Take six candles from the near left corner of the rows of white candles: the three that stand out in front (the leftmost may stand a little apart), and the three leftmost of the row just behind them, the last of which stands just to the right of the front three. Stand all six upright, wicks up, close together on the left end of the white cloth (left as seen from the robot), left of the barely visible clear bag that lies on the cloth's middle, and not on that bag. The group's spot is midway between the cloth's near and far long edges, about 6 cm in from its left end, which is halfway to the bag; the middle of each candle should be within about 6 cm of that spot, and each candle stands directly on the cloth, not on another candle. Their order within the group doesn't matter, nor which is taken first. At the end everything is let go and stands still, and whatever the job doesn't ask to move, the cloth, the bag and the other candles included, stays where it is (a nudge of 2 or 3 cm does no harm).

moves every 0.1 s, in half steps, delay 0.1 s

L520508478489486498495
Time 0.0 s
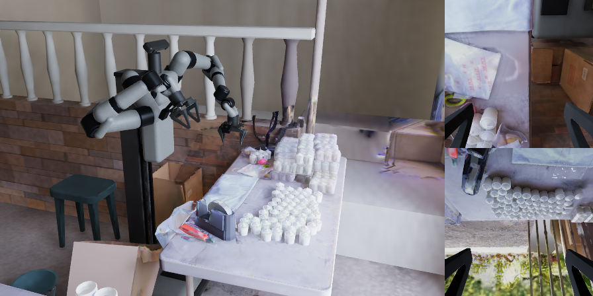C520 R473616634554582481534499594089e379613624 L512669732497600499406498535089e484584802

L537516455480474497495
L558526436471460496489
L556534422463456497492
L561536418462452495488e523592475
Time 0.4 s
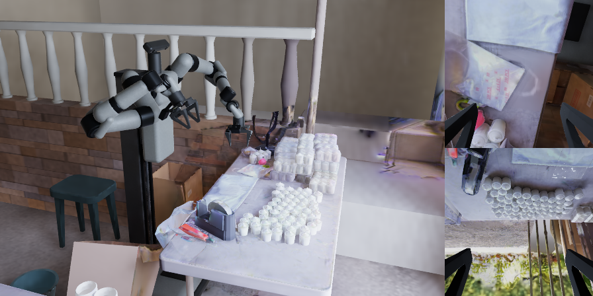C520 R473616634554582481534499594089e379613624 L523671722503598483401506514079e487592800

L554542421463452499493e516598469
L561534416463452497489
L566528414459452494493
L554540416461454497488
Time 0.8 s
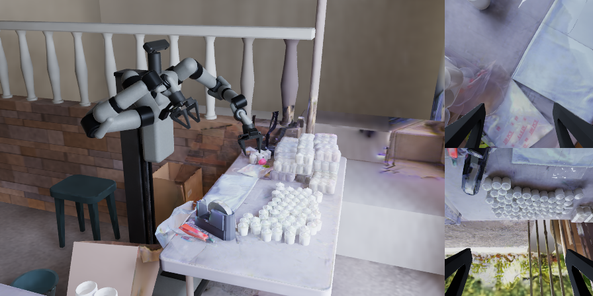C520 R473616634554582481534499594089e379613624 L538676707519590461403510477064e490612794

L556540415461452497493
L550528422463456497490
L539520432463460497494
L531524444478478498500
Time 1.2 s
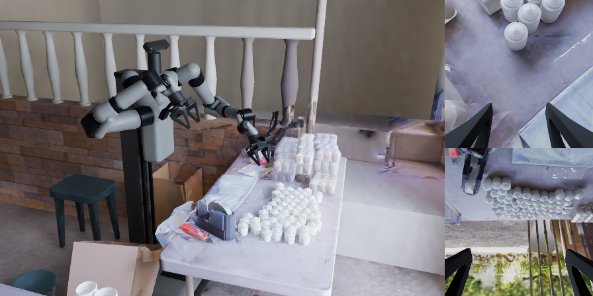C520 R473616634554582481534499594089e379613624 L550682693536578449416503445050e487633783

L531532450491492499500e497536439
L530528453e506520442
L524522449
L514510469
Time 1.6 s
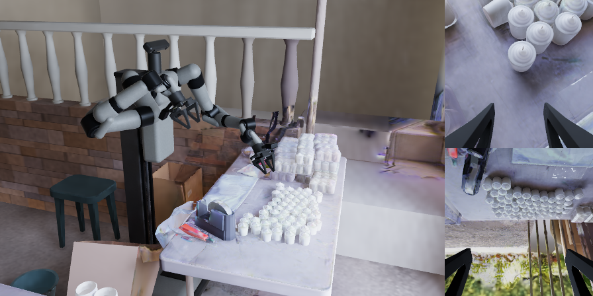C520 R473616634554582481534499594089e379613624 L557690685540575447421499438048e485641773

L500500483
L495494487
L496494489
L496494489
L497496491
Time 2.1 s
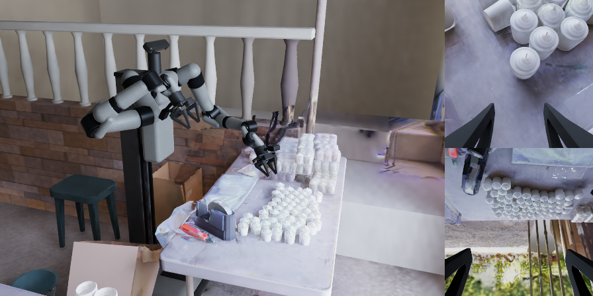C520 R473616634554582481534499594089e379613624 L558691684540575448421499438048e486641770

L497496492
L499496496
L499498496
hold
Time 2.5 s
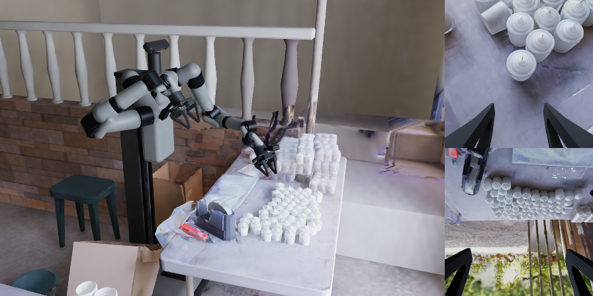C520 R473616634554582481534499594089e379613624 L558690683540574447421499439048e486641770

hold
hold
hold
L509516488
L516532475
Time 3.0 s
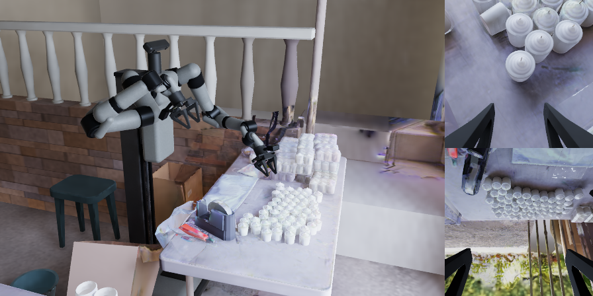C520 R473616634554582481534499594089e379613624 L558691682541574446421500439048e486641768

L519544465501498502500
L522544460
L522528462
L519516465
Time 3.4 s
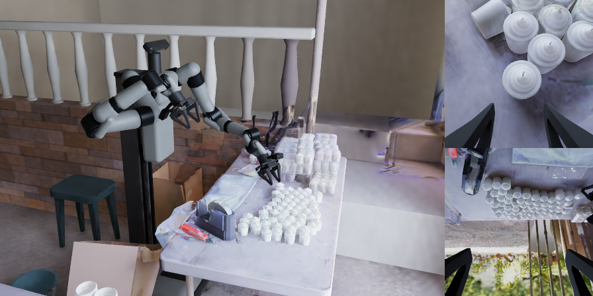C520 R473616634554582481534499594089e379613624 L562700677540575447421499438048e488641761

L519504470
L521500471
L515498482
L509496490
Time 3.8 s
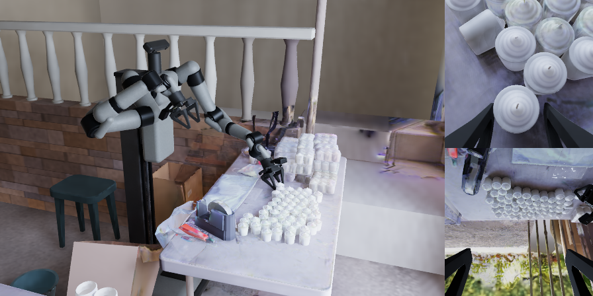C520 R473616634554582481534499594089e379613624 L565702670540575447421499439048e490640754

L506498500500498500479
L507500502500496500479
L506500504500496500489
L506500504500498500492
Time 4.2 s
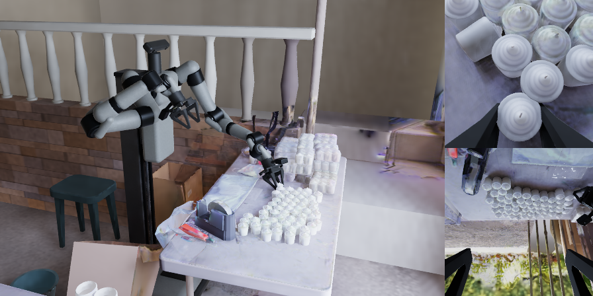C520 R473616634554582481534499594089e379613624 L565701669540575447421499439036e490639752

L505500507500498500492
L505502507502498499492
L504500505
hold
L501500504
hold
L490480514
L477458525
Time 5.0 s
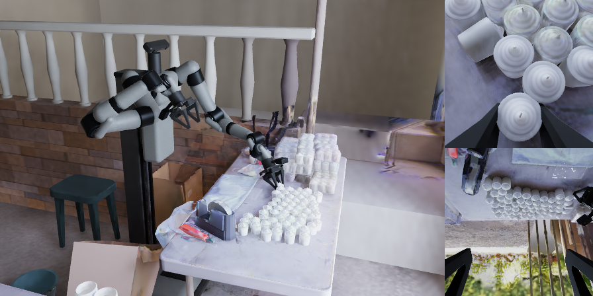C520 R473616634554582481534499594089e379613624 L565699669541574447421499439036e489640755

L441448532
L409454538503504501490
L380486550501508504490
L373510561503508503490
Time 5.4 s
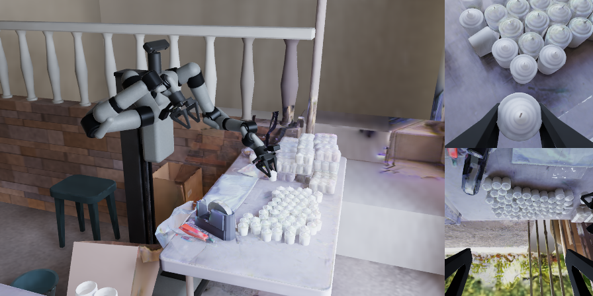C520 R473616634554582481534499594089e379613624 L552685675542572444420500440036e483644767

L370524569504506505490e409548578
L368522565504506505490e400544571
L396534547502504506490
L421548533502506506490
